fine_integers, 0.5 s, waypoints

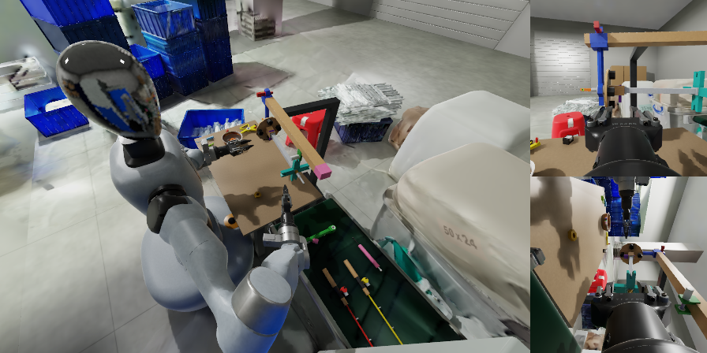R 406 -164 591, 49 87 -7, 0 8 100, 52. L 420 190 585, 99 -14 2, -14 -99 -1, 40. Camera 75 -585 1304, 32 57 -76, 87 -49 0
40593,-16365,59082,4901,19985,18505,5222,41961,18989,58508,21278,-1537,21807,3970

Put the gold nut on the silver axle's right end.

38480,-8803,51427,585,24997,13190,5348,41940,18973,58493,21277,-1545,21792,4044
